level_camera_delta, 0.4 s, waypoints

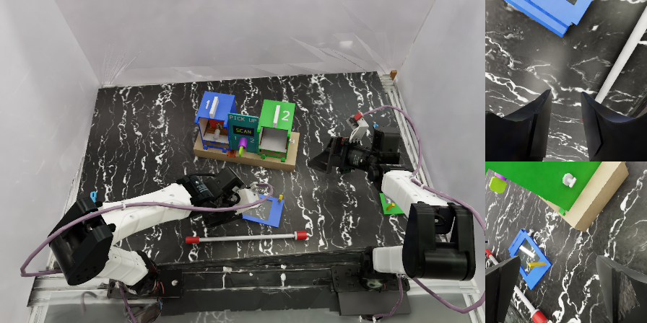R 207 837 500, -71 42 57, 69 58 43, 89. L -99 898 357, 21 95 25, 28 19 -94, 31. Camera 967, -2 86 51, 100 3 0

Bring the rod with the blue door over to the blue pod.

R500500500500500500501 L497512449473525530501
